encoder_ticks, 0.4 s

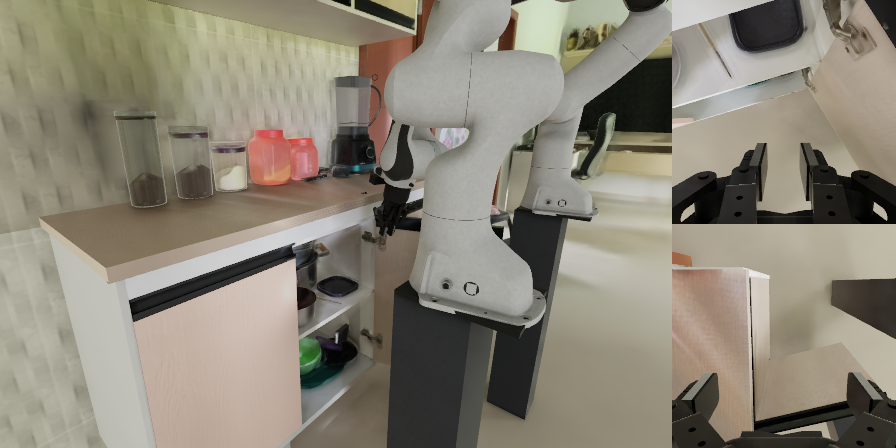R joints 0 -43 0 -144 1 102 44, 329 -377 684, 1 1 -100, -100 0 -2, 85. L joints -67 29 11 -149 -33 189 -52, 325 76 275, 24 -4 -97, -28 -96 -3, 23. Camera -226 955 603, 63 -73 -29, -76 -65 0
2044,1556,2051,407,2057,3209,2554,85,1291,2376,2177,347,1670,4193,1454,23

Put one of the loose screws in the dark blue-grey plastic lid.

2044,1556,2051,407,2057,3209,2554,85,1234,2174,2358,401,1839,3857,1503,18
